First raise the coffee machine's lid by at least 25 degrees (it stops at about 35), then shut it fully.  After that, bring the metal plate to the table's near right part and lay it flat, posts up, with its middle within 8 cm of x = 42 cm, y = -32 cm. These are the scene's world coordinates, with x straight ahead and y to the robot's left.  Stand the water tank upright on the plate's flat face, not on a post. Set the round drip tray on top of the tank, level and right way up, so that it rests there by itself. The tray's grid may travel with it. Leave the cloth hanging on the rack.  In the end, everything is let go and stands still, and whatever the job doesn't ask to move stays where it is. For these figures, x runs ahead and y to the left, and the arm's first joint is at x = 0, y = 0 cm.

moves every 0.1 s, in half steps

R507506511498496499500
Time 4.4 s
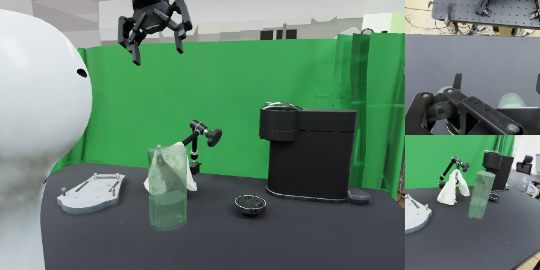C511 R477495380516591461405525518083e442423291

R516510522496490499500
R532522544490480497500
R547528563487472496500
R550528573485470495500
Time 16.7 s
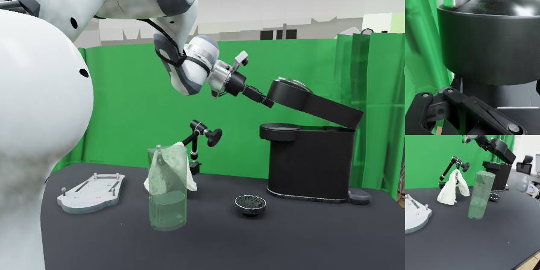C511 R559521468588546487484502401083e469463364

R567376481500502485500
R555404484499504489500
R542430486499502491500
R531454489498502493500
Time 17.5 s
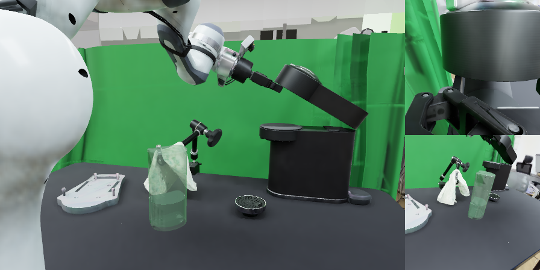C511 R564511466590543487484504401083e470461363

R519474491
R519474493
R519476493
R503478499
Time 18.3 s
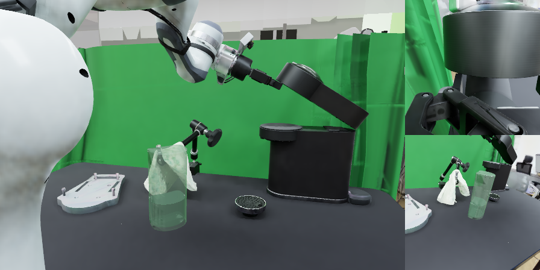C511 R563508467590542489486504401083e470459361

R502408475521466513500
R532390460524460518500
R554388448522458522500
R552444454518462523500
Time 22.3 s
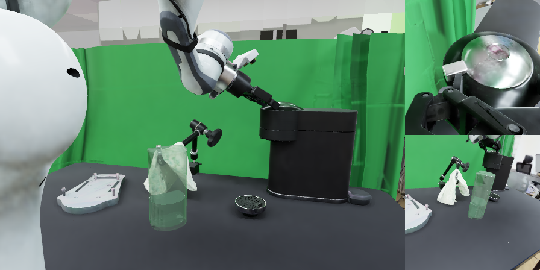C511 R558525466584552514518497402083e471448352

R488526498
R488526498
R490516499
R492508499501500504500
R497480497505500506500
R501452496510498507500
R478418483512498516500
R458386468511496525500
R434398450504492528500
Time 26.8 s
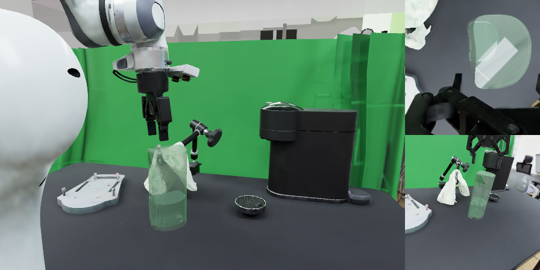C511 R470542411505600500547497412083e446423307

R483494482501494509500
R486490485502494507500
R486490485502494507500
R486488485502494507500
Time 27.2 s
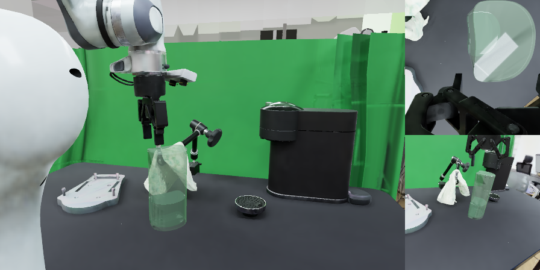C511 R467544410503600499548497413083e446423307

R486490485502494507500
R491486489504496508500
R496484492505496506500
R499480496505496504500
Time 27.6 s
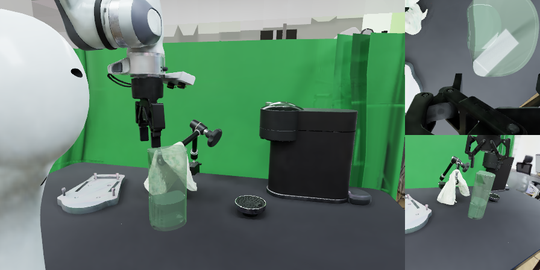C511 R466545408501600498549498413083e446423307

R501480496505496504500
R501480498505496504500
R501480498505496504500
R503482497
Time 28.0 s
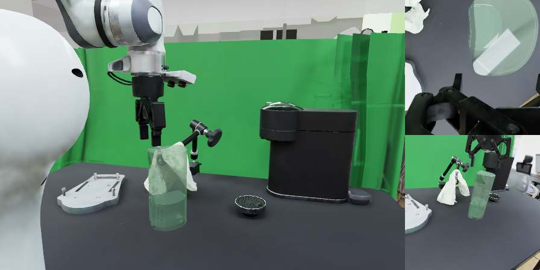C511 R466543408500600499550499413083e446423305

R501486496
R499494496
hold
hold
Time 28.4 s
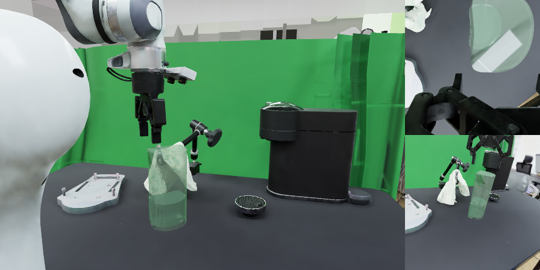C511 R466542408499600501551501414083e445423303

hold
R501502503
R501502504
R501502504
R501502504
R501502504
R501502504
R501502504
R501502504
R501500504
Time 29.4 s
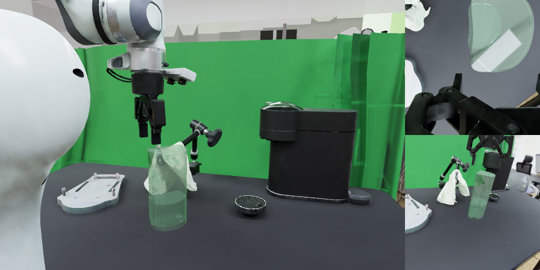C511 R466542407499600500551500414083e445423303

R501500504
R501498504
R501498504
R501498504
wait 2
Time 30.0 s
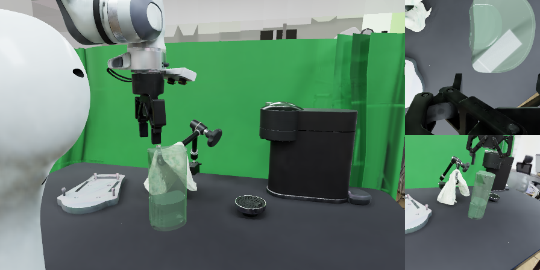C511 R466542408499600500551501414083e445423304

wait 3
R506516502501502498500
R509532505503504499500
R510548507
R512558508505504497500
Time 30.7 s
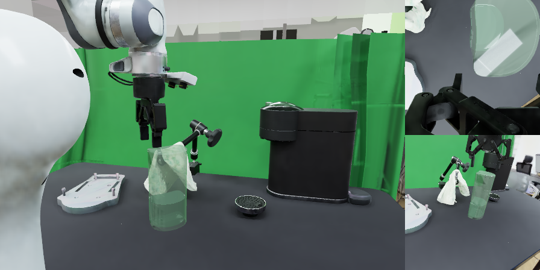C511 R466545409499600500550501414083e446423306

R517560505
R524556503
R535544503501502496500
R541534503
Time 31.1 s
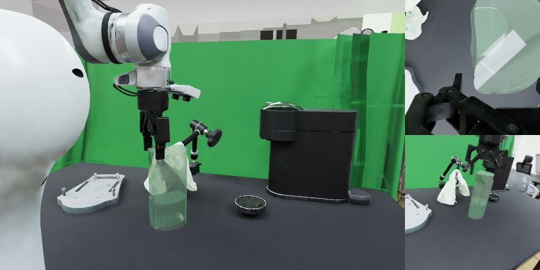C511 R468552410498600500549501413083e449424312

R539524504
R537514510
R532508512
R532504512501496496500
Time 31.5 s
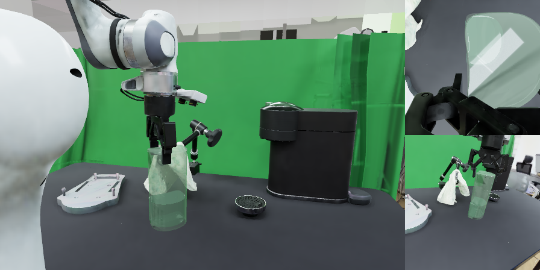C511 R472555410498600499548501412083e450424314

R530504512501496496500
R530502512501496496500
R528502511501494496500
R526502510501494496500
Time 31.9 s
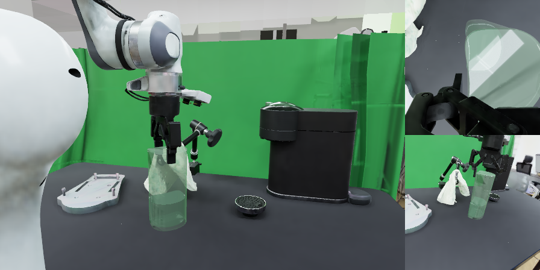C511 R475555411498600500547501412083e452425316

R521502507501494496500
R517502505501496496500
R514500502501496496500
R512500502501496496500
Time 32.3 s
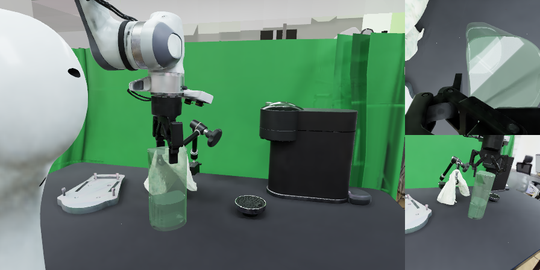C511 R475555412498600500547501412083e452425317

R513500500501496496500
R513500500501496496500
R510500501
R506500502
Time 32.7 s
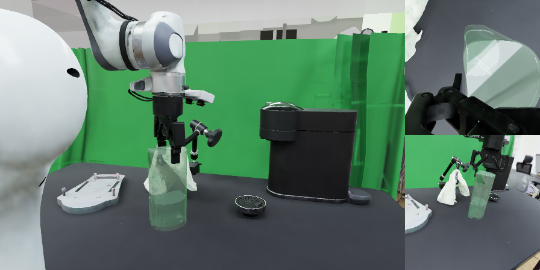C511 R477555412499600500548500413083e452425317

hold
hold
hold
hold
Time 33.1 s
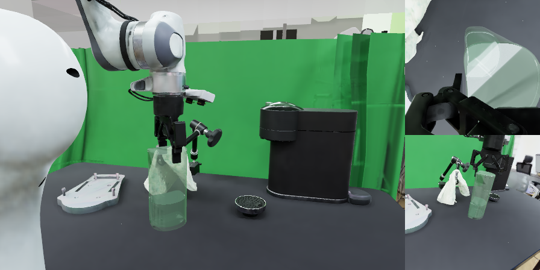C511 R477555412500600500549500413083e452425317

hold
hold
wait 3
R501500498500500500460
R501500498500500500460
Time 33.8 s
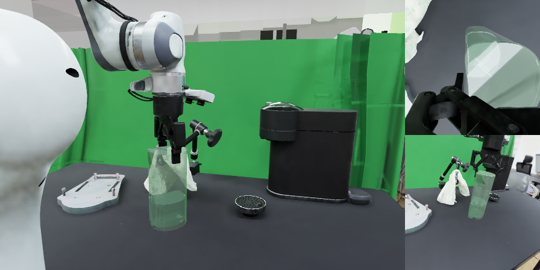C511 R477555412500600500549500413079e452425317

R501500498500500500460
R499500497500500500460
R499500497500500500460
R499500497500500500460
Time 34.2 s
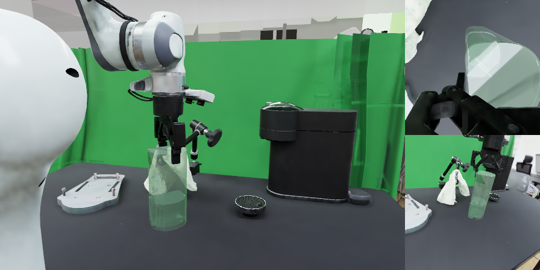C511 R477555412500600500549500413078e452425316

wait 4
R499488497
R499476497
R499448497
R499420497
R501422498
R499430502
R499446504
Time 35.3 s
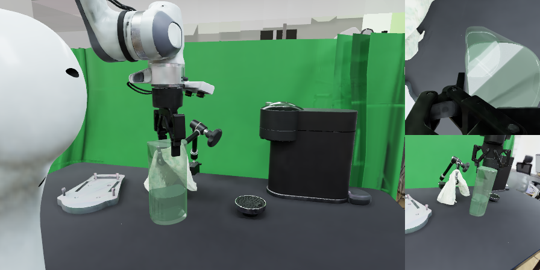C511 R477550412501600500549500413078e451424313

R499460504
R498468506
R498470506
R498470506
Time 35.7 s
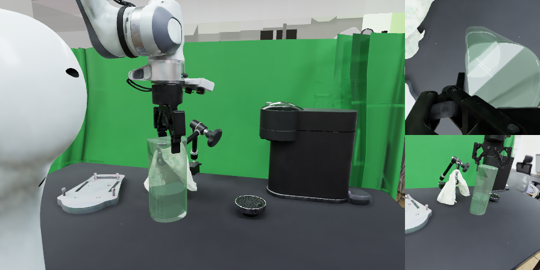C511 R477548412500600500549500413078e450424312

R498476506
R499486504
R499496502
hold
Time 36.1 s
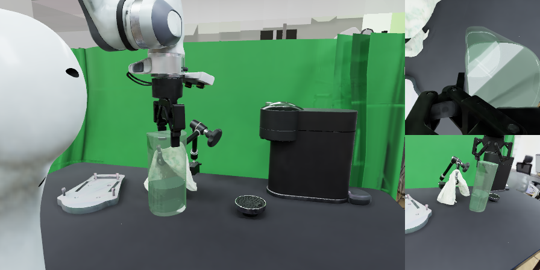C511 R477544412500600500549501413078e449424310

R500506500
R500506500
R500506500
R513502500498506499490
R525498500498510499490
R552490500500524500490
R577484501500534500490
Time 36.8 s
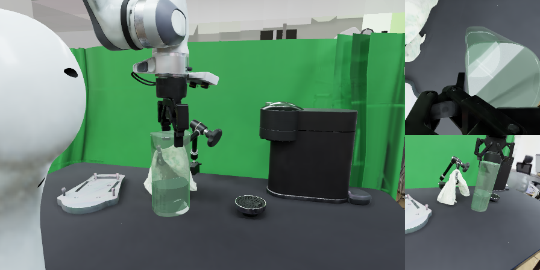C511 R481544411499600500545500411078e450424310

R572482504500534500490
R578484506498538499490
R580486506498540499490
R573488508498538499490
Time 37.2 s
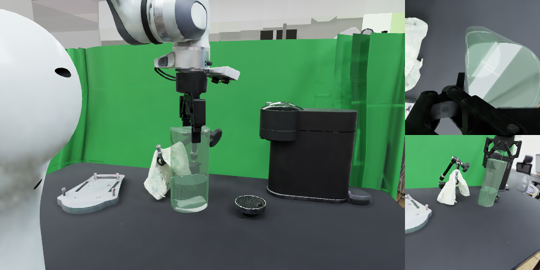C511 R493541410499600501529501404078e452424311

R581490509498540499490
R587490509499544497490
R581492509499540497490
R586492508497542497490
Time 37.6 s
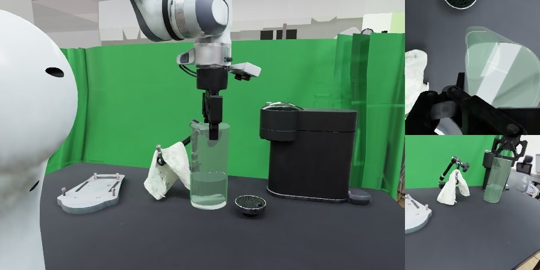C511 R505539410499600501511502401078e455425313

R590492508496542499490
R584494508496540499490
R592494508497542497490
R594496509497544497490
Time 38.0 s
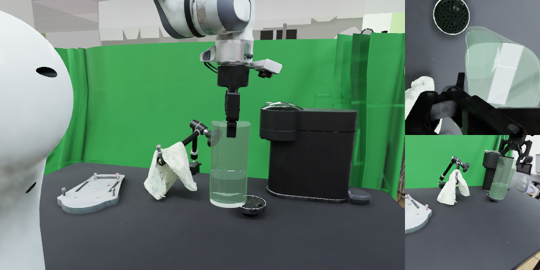C511 R517537410499600501492501400078e459426316

R585496510497540497490
R589496509497540497490
R593498511496542499490
R587498511496540499490
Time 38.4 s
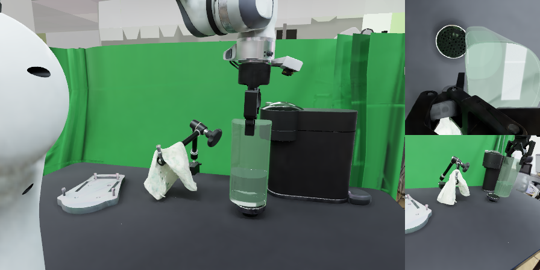C511 R530536409499600501474501404078e464427319

R591500510496542499490
R595502511496544499490
R586502513496540499490
R590506514498542499490
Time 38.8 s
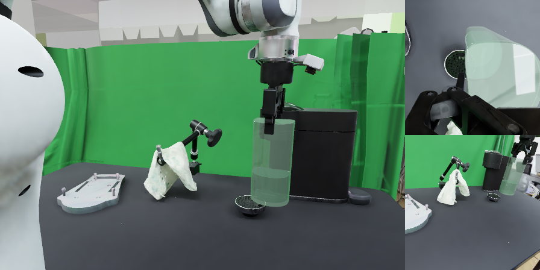C511 R543536408499600501456500410078e469430323

R594508515498544499490
R586508515498540499490
R593512513498542499490
R594514513498544499490
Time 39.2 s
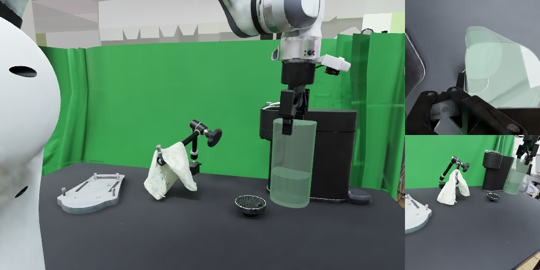C511 R555536408499600501440500420078e475433328

R588514513498540499490
R590524514496542499490
R592532514496544499490
R583534516496542499490
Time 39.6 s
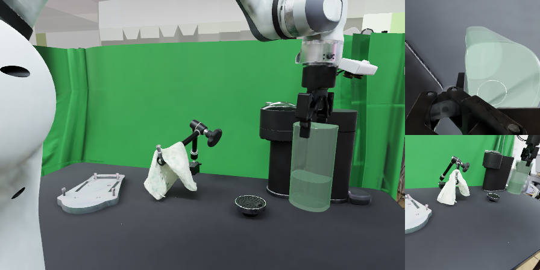C511 R567538408499600501426500432078e481438332

R570548516498538499490
R556554516498534499490
R544556514499530497490
R538552514499526497490
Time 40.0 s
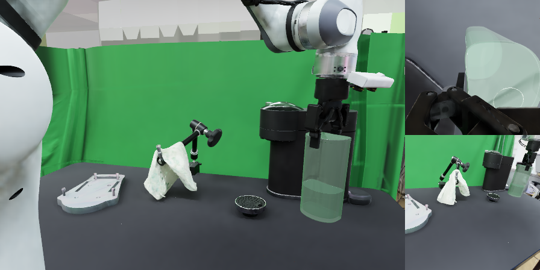C511 R574545407498600500418498443078e486444336

R533544515499522496490
R529536515500516494490
R524530516500512494490
R520524515500510494490
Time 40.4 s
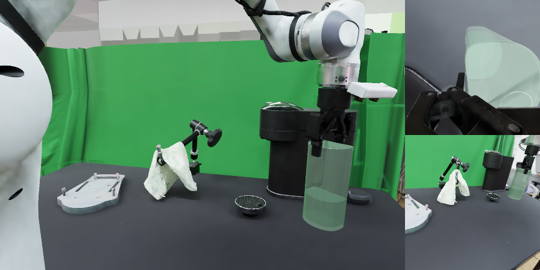C511 R576550408497600499415497448078e488446338

R517524514502508494490
R517524514502508494490
R515526513502508494490
R515526511500508494490
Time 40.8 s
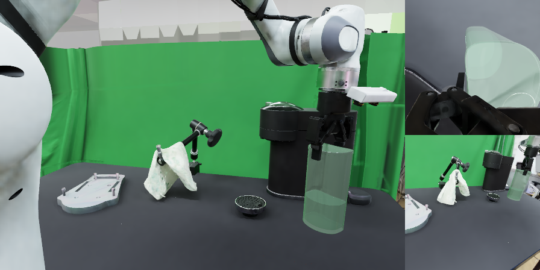C511 R576553408497600500415498448078e489447338

R513522511500506494490
R513516511500506494490
R513510511502506494490
R513508511502506494490
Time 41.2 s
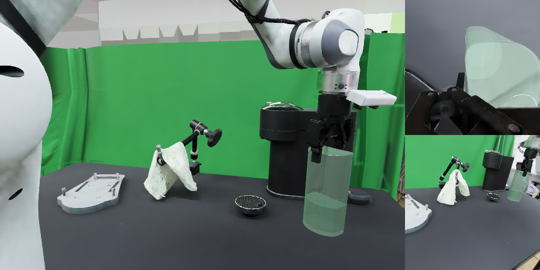C511 R576554408498600499414498448078e490448339

R513508511502506494490
R512508510502506494490
R510508509499506496490
R506506506
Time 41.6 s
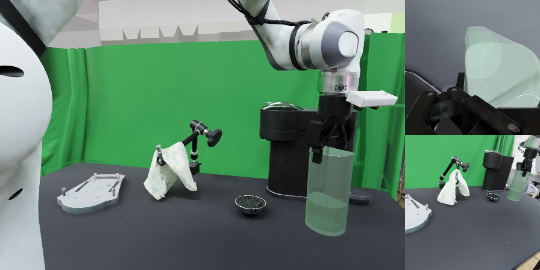C511 R578555409499600500413499450078e490448339

R503504505
R501502503
hold
hold
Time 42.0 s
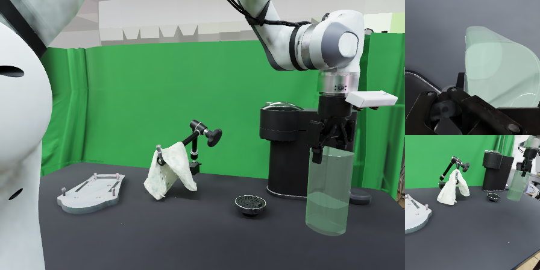C511 R578555409499600500413500451078e490449339

hold
hold
hold
hold
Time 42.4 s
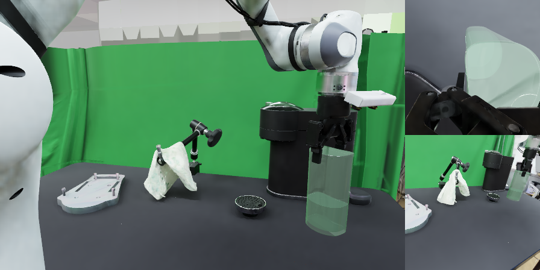C511 R578555410500600500413500451078e490449340

hold
hold
R503500499500500500514
R501496498500500500506
R501474498500500500506
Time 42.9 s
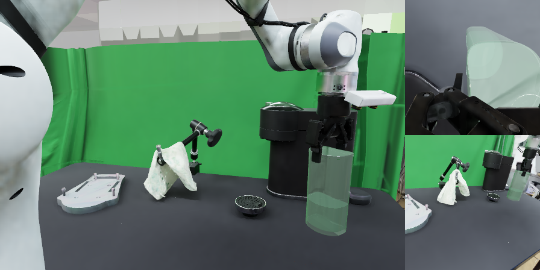C511 R578554410500600500413500451083e490448340

R501452498
R471432478499506502500
R439418453499512504500
R410426446498516506500
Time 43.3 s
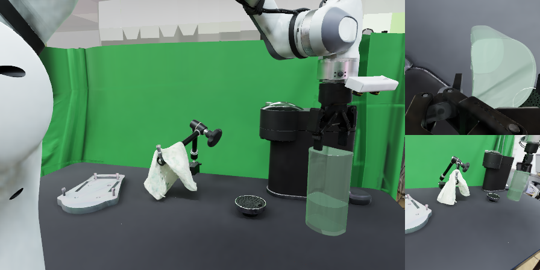C511 R578545410503600501411503454083e487445337

R384444442498518506500
R369464442498518508500
R387484447496514507500
R386494455496512505500
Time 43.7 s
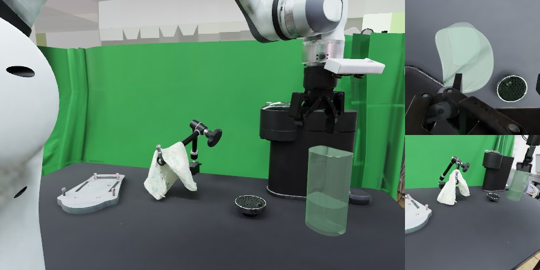C511 R566538407501600500408501461083e479437331

R386500462499514504500
R378502468499516502500
R396504471499512502500
R393504474499512502500
